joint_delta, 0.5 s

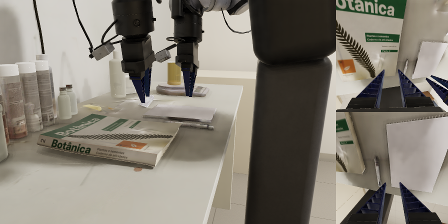R joints -32 -66 51 -131 -64 71 -26, 203 -159 81, -1 26 -96, 0 -96 -26, 37. L joints -58 41 -61 -114 63 83 4, 274 24 104, 2 -20 -98, 9 -97 20, 38. Camera 15 656 244, 29 -92 -26, -95 -30 0

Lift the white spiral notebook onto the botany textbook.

R561392451564376391328501 L530424494517440473495499
